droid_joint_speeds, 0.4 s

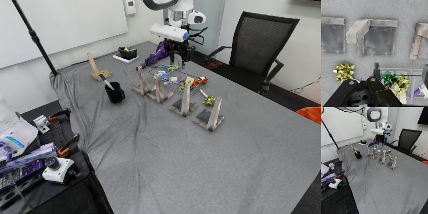R joints -11 37 -9 -77 8 113 -37, 689 -219 260, -2 3 -100, -24 97 4, 56. Camera 263 -713 611, 40 62 -68, 81 -59 -6

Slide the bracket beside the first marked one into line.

[0.18, -0.08, 0.07, -0.50, -0.03, 0.44, 0.23, 0.36]
